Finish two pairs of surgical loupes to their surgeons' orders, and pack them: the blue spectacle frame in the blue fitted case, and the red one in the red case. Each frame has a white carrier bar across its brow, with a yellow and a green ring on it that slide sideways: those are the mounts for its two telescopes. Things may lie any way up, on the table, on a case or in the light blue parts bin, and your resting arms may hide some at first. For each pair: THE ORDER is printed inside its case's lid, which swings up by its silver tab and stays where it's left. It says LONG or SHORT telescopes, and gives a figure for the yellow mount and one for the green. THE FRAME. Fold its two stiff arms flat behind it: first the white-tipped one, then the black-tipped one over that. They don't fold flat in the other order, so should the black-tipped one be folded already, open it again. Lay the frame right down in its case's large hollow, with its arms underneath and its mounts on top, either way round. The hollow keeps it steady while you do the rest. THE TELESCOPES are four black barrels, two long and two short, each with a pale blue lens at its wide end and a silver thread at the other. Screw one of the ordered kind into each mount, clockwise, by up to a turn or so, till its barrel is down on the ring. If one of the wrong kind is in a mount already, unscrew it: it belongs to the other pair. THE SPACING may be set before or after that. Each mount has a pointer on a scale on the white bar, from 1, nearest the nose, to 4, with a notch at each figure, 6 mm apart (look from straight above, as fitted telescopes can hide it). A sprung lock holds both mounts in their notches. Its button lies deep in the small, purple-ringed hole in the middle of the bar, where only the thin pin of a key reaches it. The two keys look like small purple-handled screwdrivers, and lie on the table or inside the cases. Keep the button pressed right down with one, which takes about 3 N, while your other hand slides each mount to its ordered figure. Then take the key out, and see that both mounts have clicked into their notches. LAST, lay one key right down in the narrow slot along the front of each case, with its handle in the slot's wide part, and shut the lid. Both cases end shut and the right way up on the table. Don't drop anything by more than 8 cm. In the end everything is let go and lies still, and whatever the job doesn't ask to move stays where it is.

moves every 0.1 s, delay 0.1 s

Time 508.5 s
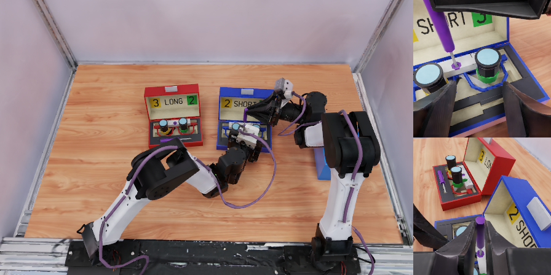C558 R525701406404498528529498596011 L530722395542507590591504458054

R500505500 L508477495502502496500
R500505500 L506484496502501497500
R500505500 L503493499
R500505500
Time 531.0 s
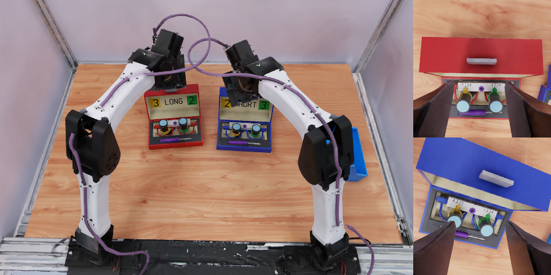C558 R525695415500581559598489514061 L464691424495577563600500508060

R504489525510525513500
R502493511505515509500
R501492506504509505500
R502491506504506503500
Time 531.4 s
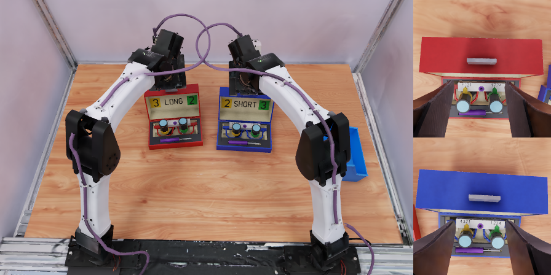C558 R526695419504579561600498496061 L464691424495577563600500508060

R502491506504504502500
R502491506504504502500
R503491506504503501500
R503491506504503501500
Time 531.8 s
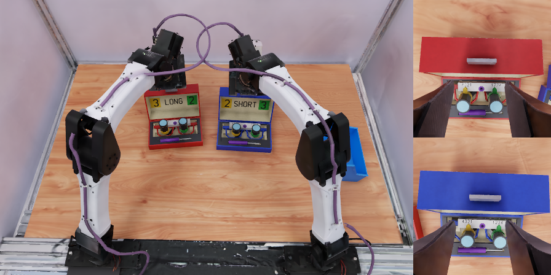C558 R526695419504579561600499495061 L464691424495577563600500508060

R503491506504503501500
R502491506504502501500
R501492505503502501500
R500494504
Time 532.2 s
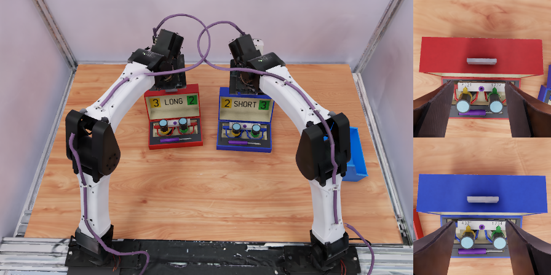C558 R526694420506578562600499492061 L464691424495577563600500508060

R499495503
R499498501
hold
hold
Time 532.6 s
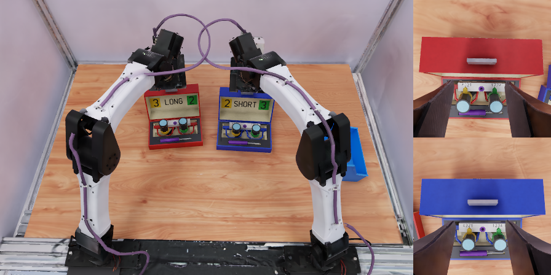C558 R526693420506577563600500492061 L464691424495577563600500508060

R498504508501499502500 L503505509501500499500
R496508516502498503500 L505509518503501498500
R496508515502498503500 L505509518503501498500
R496514516501498502500 L506516519
R496519513 L504523519
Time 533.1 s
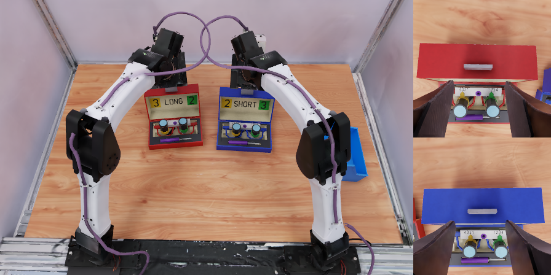C558 R527693424505575566599502490061 L465691426497575567600497508060

R495519511498497501500 L503525517
R496519510498497501495 L502524516498502501500
R497516509498497500495 L502519514
R497514508499497500495 L503515513
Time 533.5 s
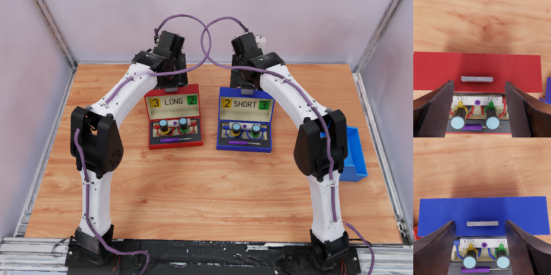C558 R527697428505575566599502489057 L465696430495575566600498509060

R496512507499497500500 L503513513
R497512502497497499500 L502512509498502500500
R499512498496497498500 L501511504497502501500
R501513494495497498500 L500511501496502501500
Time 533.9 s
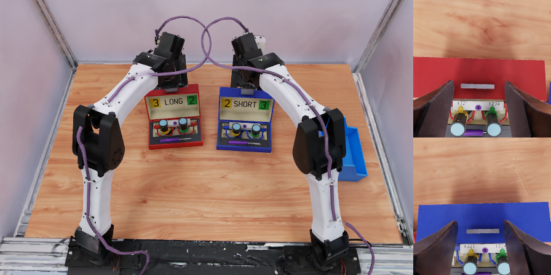C558 R527698429505574567599503489056 L464698431495575566600499509060

R501513493494497498500 L500510500496502501500
R501513493494497498500 L500510500496502501500
R501513493494497498500 L500510500496502501500
R500512494495497498500 L500510500496502501500
R500512494495497498500 L500510500496502501500
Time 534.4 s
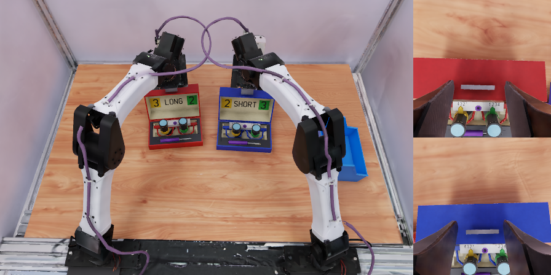C558 R527698429506575566599502489056 L464698431495575565600499509060

R500511495495497498500 L501510500496502501500
R500510496496497498500 L501508499497502501500
R499507497497498499500 L501505498
hold
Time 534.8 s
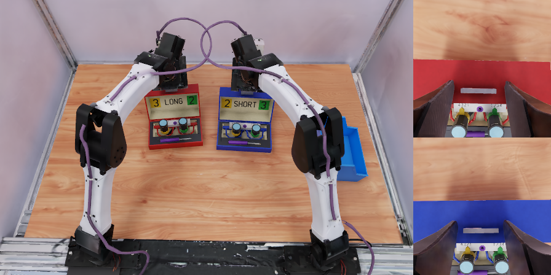C558 R528701427506578563600500491056 L464701431495577563600501507060

R499497500
R499496501
R500496501
R500496501
R500497501
R500497501
R500497501
R500497501
R500497501
R500497501
R500497501
R500497501
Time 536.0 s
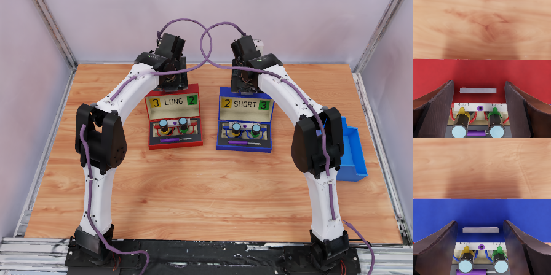C558 R527701427505578562600500492056 L464701431495578563600501507060

R500498501 L500498501
R500498501 L500498501
R500498501 L500498500
R500498501 L500498500
R499496503502500501495 L501495504503499499495
R498495505504500501495 L501492508505499498495
R499496503502500501495 L500495504503499499494
R500498499501500500500 L498496500500499500495
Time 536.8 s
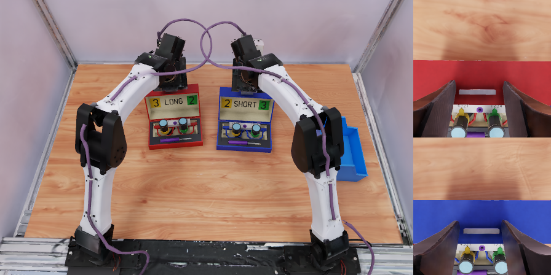C558 R527701428505577564600501492051 L465701432496577564600500507054

R501500497500500499495 L498496498500499500495
R502500497500500499494 L498496498500499500494
R502500497500500499494 L498496498500499500494
R502500497500500499494 L498496498500499500494
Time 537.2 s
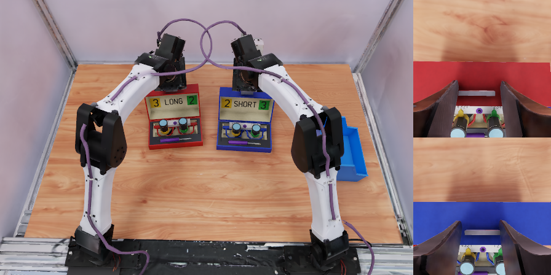C558 R527701428505577564600501492045 L465701432496577564600500507047

R501499497500500499494 L498496498500499500494
R501500497500500499494 L498496498500499500494
R500500497500499500494 L499496498500500500494
R500500497500499500494 L500496499500500500494
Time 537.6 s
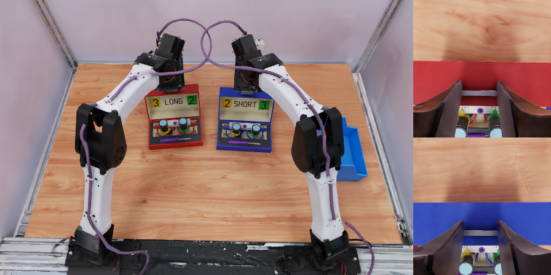C558 R528701428505577564600500491040 L464701431495577564600500507040

R500500497499500500495 L500497499500500500494
R499500497499499500507 L500497499500500500495
R500500497 L500497499500500500495
R501500498 L500497499500500500507
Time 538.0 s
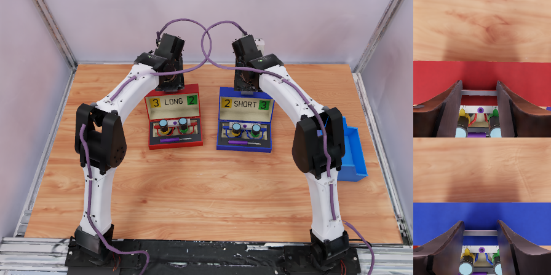C558 R528701428505577564600501491040 L464701431495577564600500507040

R500500498 L500497500
R498495495502500500500 L501492498503500500500
R496490493504500500500 L504487496506499500500
R497488487505501500500 L504485489506499500500
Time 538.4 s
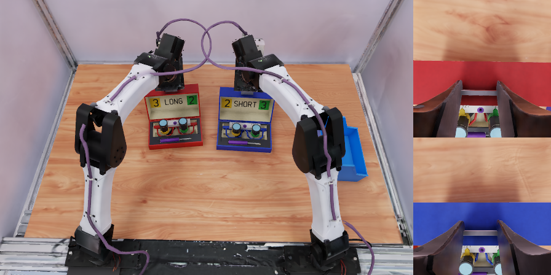C558 R528700427505576565600501492040 L464700430495577564600500508040

R497487483505501499500 L504485486507499500500
R497488479505502499500 L505487483508499500500
R496489477506502499500 L506489482508499500500
R496491475506502500500 L506492480508499500500
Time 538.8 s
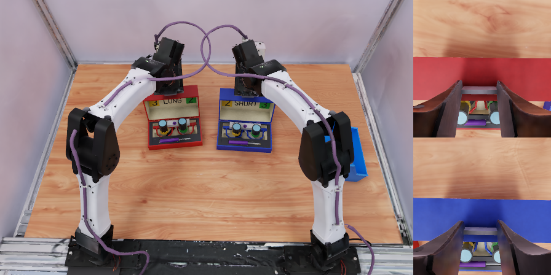C558 R527698419504575567600500493040 L464697422495575566600500508040

R497493475506503500500 L506494479508499500500
R497496475506503500500 L506499479507499500500
R497499476506503500500 L507501479507499500500
R497503476506504500500 L507504480507499500500
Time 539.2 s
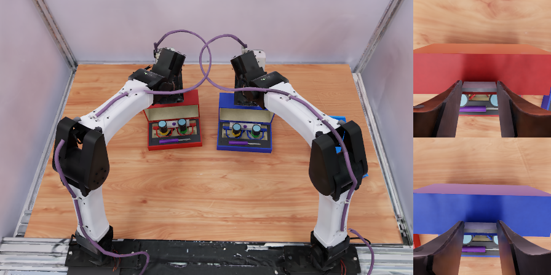C558 R526697411504572569600500494040 L464696414495573568600500508040

R497505476506504501500 L508508480507499500500
R497509477505504501500 L508511479506499500500
R497511477505504501500 L508515479506499500500
R497515478505504501500 L508519480505499499500
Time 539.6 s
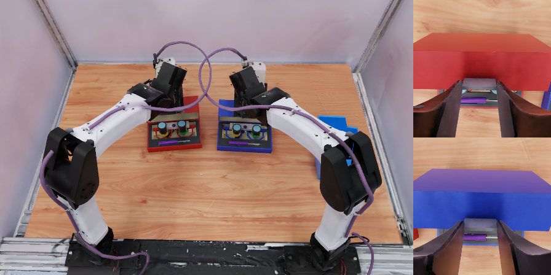C558 R526698402504570572600500495040 L465697406494569572600500508040

R497518478504504501500 L509523480504499499500
R497521480504504500500 L509527482504499499500
R497524481503504500500 L509531482503499500500
R497528483503504500500 L509535483503499500500
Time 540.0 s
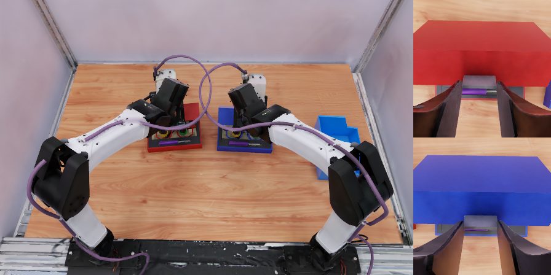C558 R525703394504566575600501494040 L465700398494565576600500508040

R497532483502504500500 L509539483
R497535485502503500500 L508543485501500499500
R497538487502503501500 L508547486
R497538491502503501500 L508549490500500499500
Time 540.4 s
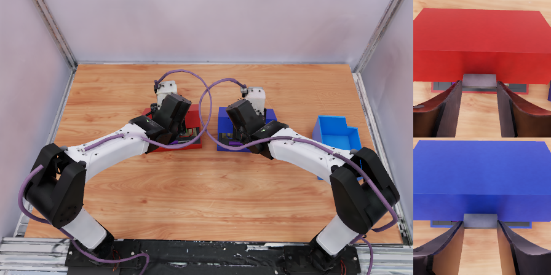C558 R525710388504564577600500494040 L466706392494562578600500508040

R497536494502504501500 L508548493
R497531499502504501500 L507545497
R496530501502503501500 L507542500500500499500
R496526503501503501500 L507537502
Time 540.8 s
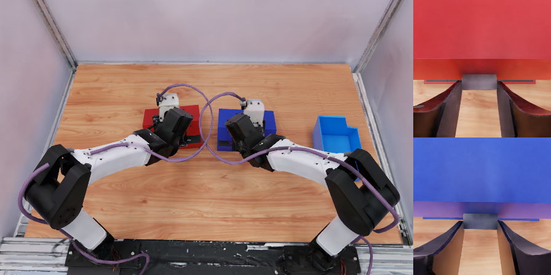C558 R525715386504563578600501494040 L467712390494562579600500508040

R496527503501503501500 L507534502
R495525504500503502500 L507531503
R495524503500503502500 L507530503499500498500
R495523503 L507529503
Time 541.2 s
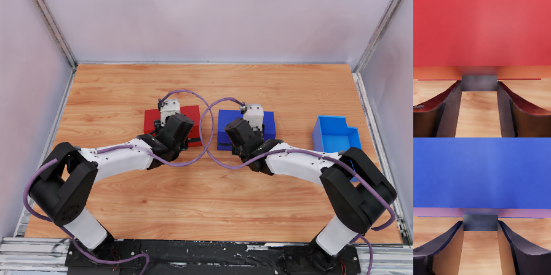C558 R525719385504563578600501494040 L467717389494561579600500507041

R497522501499502501500 L505528500498500499500
R498520500498502500500 L503527498497501500500
R500520499497502499500 L502527497496501501500
R500519499497502499500 L502526497496500501500
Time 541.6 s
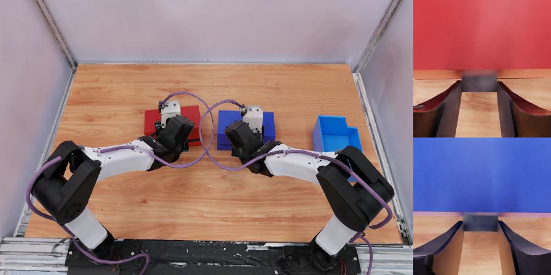C558 R525720385504563578600501494040 L467718389494561579600500507041

R500519499497502499500 L502525497496500501500
R500518499497502499500 L502525497496500501500
R499518499497502499500 L502525497496500501500
R499519499497502499500 L502526497496500501500
R500517499 L502525497496500501500
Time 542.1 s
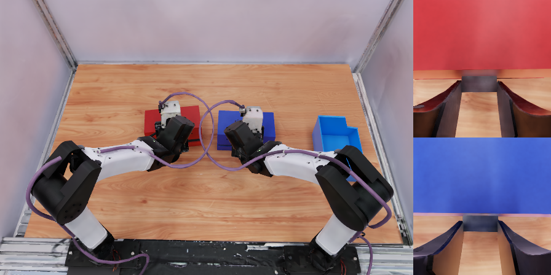C558 R525723385505564576600500493040 L467719389494562578600500508041

R500509500 L502523498496500501500
R500503500 L502515499
R500503500 L501506500
R500503500 L501504500
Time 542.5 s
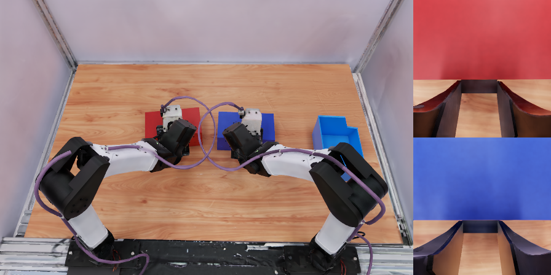C558 R525724385506565576600500493040 L467723388493564577600501508040

R500503500 L501504500
R500503500500501500490 L501504500499501500490
R500503500 L501504500
R500503500 L501504500
R500503500 L501504500
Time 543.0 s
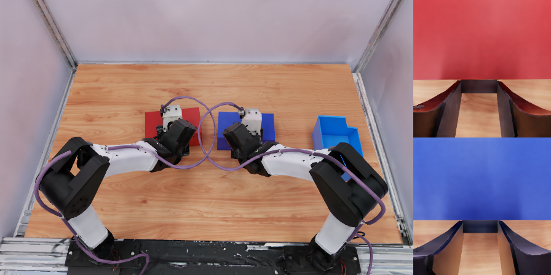C558 R525724385506565576600500493040 L467723388493564577600501508040

R500503500 L501504500
R500503500500501500522 L501504500499501500523
R500503500500501500522 L501504500499501500523
R500503500500501500520 L501504500499501500520
hold
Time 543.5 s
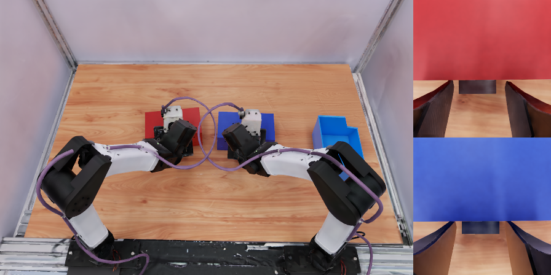C558 R525726385506566575600499492061 L468725388494565576600501507062

R500496501 L500496501
R500496500 L499496501
R500496500 L499496501
R500496500 L499496501
R500496500 L500497501
R504492493500500498500 L497492493500499502500
R507489486500501496500 L494489486500499503500
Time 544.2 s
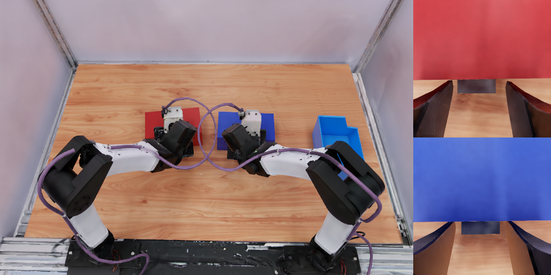C558 R525725384506565576600499492061 L468725388494565576600501507062

R508489484499501496500 L492488484499498504500
R508487481499501496500 L493485480500498504500
R507487479498502497500 L493485478500498504500
R504492483498501498500 L495490483500498502500
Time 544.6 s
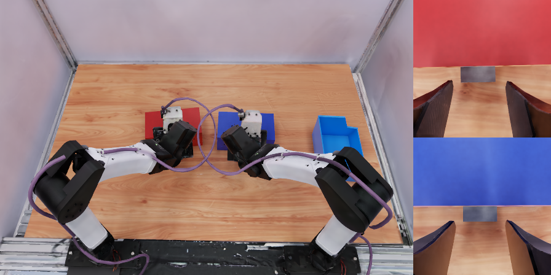C558 R525721381507564577600498492061 L468721384494565576600501506062

R501495489499500500500 L497493489500498501500
R499499496499500501500 L499497496500498499500
R501502498 L498501497
L498500498
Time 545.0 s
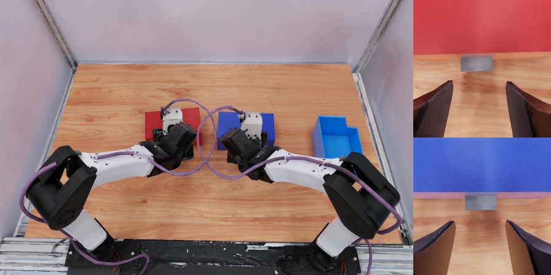C558 R524719378506564577600499493061 L468719383495564576600500506062

L498500498
L498500497
L498500497
L498500498
L498500497
L498500498
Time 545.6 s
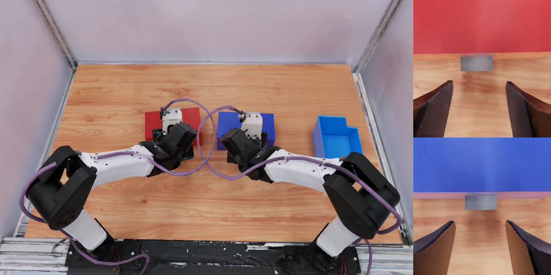C558 R524719378506564577600499492061 L468719382495565576600499507062

L498500498
L498499500
hold
hold
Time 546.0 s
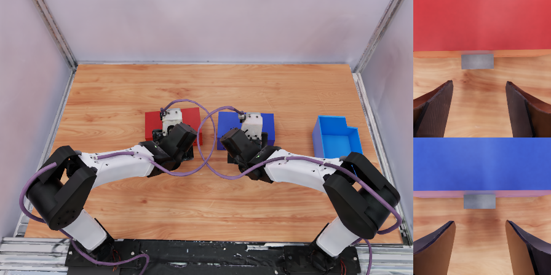C558 R524719378507564576600499492061 L468719382495565576600500507062

hold
hold
hold
hold
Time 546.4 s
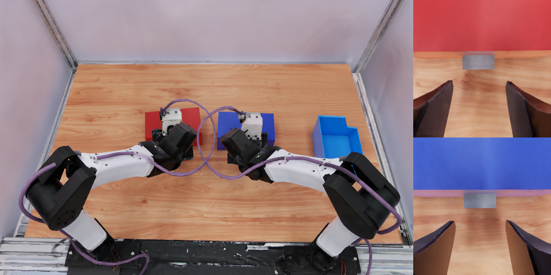C558 R524719378506565576600499493061 L468719382494564576600500507062

hold
hold
hold
hold
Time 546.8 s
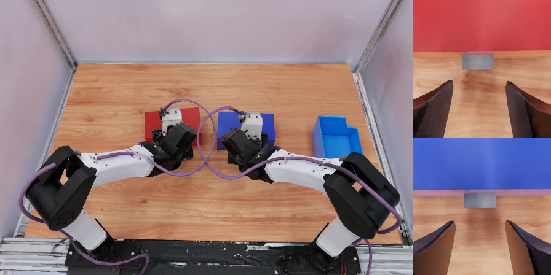C558 R524719378506565576600499493061 L468719382494564576600500507062

hold
hold
hold
hold
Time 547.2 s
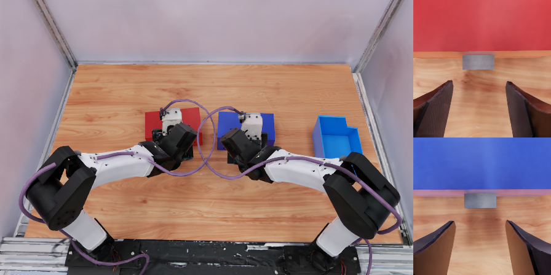C558 R524719378506565576600499493061 L468719382494564576600500507062

hold
hold
hold
hold
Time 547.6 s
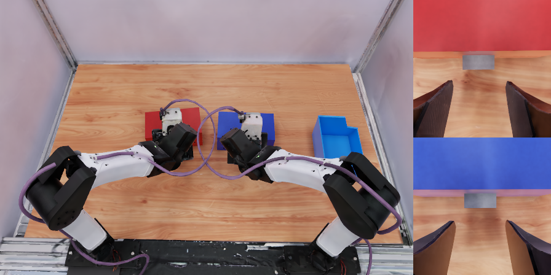C558 R524719378506565576600499493061 L468719382494564576600500507062

done
